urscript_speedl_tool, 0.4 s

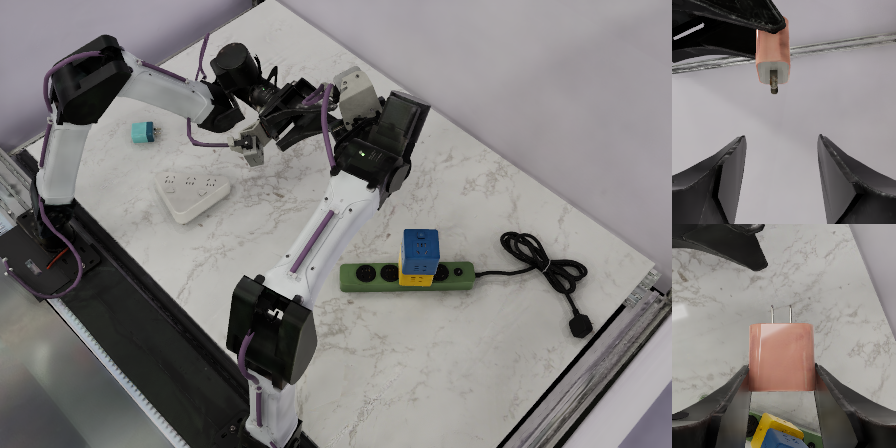R 55 881 745, -19 52 83, 88 -28 38, 42. L -7 905 830, 70 -11 -70, 25 96 10, 49. Camera 1175, 0 83 56, 100 0 0

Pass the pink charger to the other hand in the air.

speedl(in_tool([-0.001, 0.001, 0.000, 0.00, 0.00, 0.00]), a=5) # right
rq_move(255) # right
speedl(in_tool([-0.006, -0.006, 0.033, 0.03, -0.04, 0.01]), a=5) # left
rq_move(110) # left
